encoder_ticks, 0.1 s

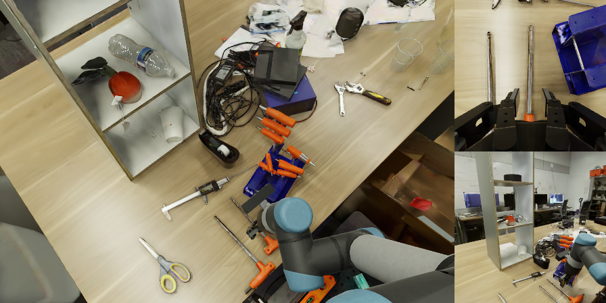R joints -208 -86 154 -173 -83 -27, 370 -7 76, 28 0 -96, 0 -100 0, 30. Camera 214 228 1048, 36 -28 -89, -64 -76 -2
-315,1072,3805,81,1107,1743,30

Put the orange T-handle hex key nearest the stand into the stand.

-273,1265,3769,-81,1094,1797,30
